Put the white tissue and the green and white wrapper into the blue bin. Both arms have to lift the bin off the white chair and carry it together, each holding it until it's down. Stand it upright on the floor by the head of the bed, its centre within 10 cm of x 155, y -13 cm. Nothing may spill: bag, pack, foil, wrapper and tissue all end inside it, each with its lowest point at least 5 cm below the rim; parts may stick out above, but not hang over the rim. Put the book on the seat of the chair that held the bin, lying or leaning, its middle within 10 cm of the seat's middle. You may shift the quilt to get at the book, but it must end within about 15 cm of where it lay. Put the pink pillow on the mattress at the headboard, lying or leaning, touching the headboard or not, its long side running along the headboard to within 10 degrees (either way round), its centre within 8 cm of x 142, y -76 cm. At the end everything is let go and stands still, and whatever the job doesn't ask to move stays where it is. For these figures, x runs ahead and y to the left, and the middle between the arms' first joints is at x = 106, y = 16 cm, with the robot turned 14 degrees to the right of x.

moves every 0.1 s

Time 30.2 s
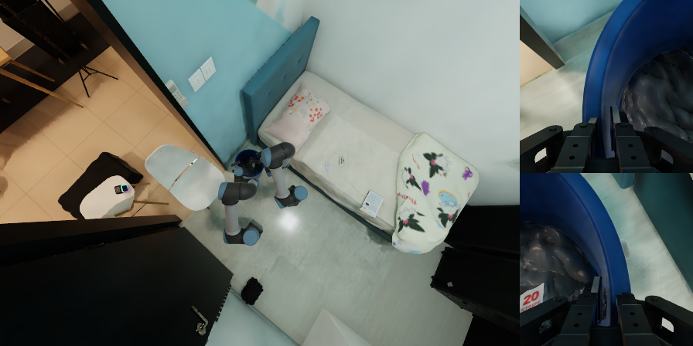C577 R501908385485593534591500542008 L442908358484593534591500542008

R497498502
R498498501
R498499500
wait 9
R499507499 L501507500
R499514499 L501514500
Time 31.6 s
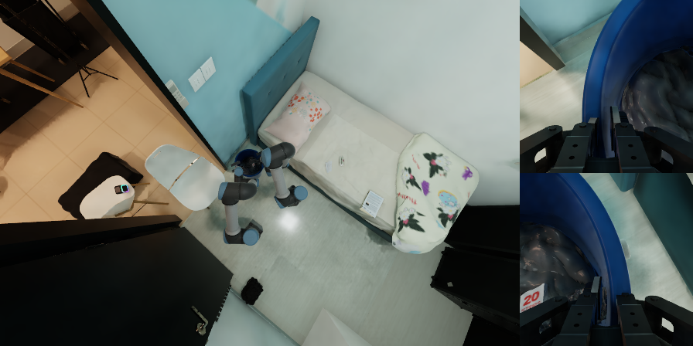C577 R501908385484593535591500542008 L441908358484593534591500542008

R499522499 L501522500
R499527499 L501527500
R499531499 L501531500
R499533498 L501533500
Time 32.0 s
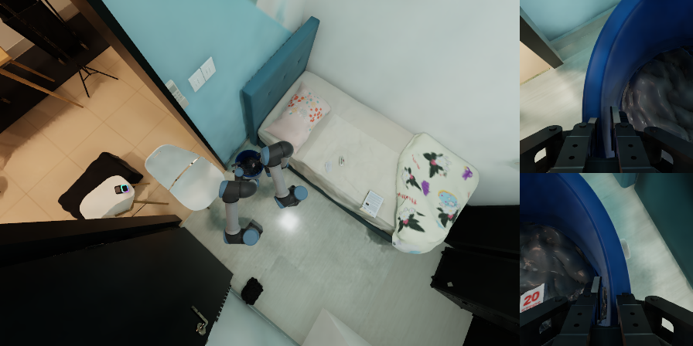C577 R501914386484593535591500542008 L441914358484593534591500542008

R499532498 L501531500
R499529498 L501529500
R499525498 L501524500
R499521498 L501520500
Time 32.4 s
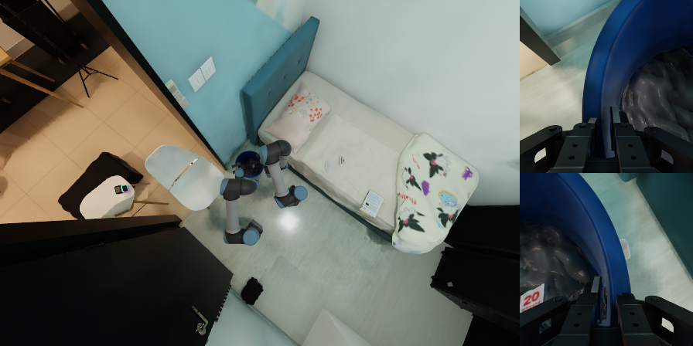C577 R501921386484592535591500542008 L441922358484593534591500542008

R499516498 L501516500
R499514499 L501513500
R499509499 L501509500
R499506499 L501505500
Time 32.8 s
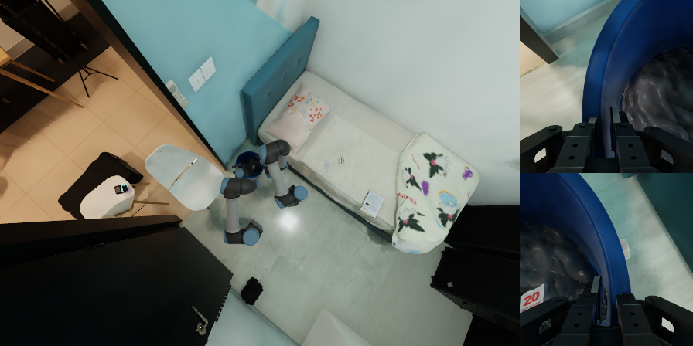C577 R501925386484592535591500542008 L441925358484593534591500542008

R499503498499500500540 L501503500500500500540
R499502498499500500540 L501501500500500500540
R499501498499500500540 L501500500500500500540
R499500498500500500540 L501500500500500500540
